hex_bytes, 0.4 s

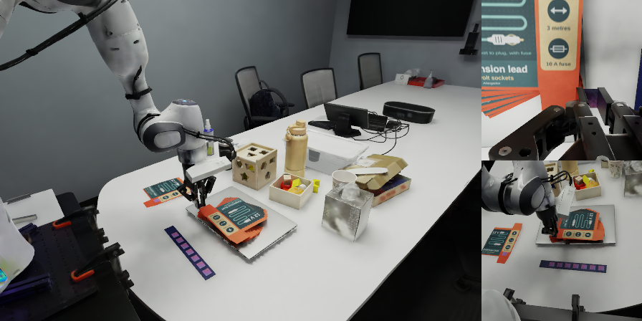R -144 539 781, 5 100 1, -80 4 -59, 18. Camera 629, -1 44 90, 100 2 0

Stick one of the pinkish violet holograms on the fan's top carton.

8417458B38017EB80CFFF
